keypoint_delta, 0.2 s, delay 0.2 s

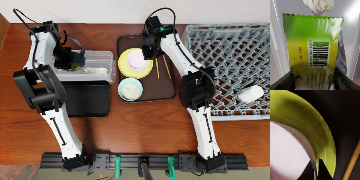R 66 739 443, -21 96 17, 93 15 33, 4. L -333 732 386, -1 100 1, -2 0 -100, 42. Camera 792, 0 94 33, 100 0 0

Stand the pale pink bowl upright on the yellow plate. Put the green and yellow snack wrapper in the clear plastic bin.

R494507499506501504498500500 L498518499502499534501500451
